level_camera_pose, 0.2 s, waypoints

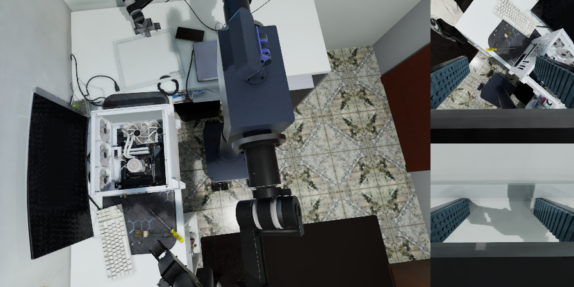R -415 1266 991, -12 88 46, -97 1 -26, 84. L -130 730 -190, -30 95 -2, -69 -21 69, 84. Camera 1271, 0 98 21, 100 0 0
R396816498488588546403501474084 L467683202470595498431479569084

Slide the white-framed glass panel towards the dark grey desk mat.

R397816495489588546403501475084
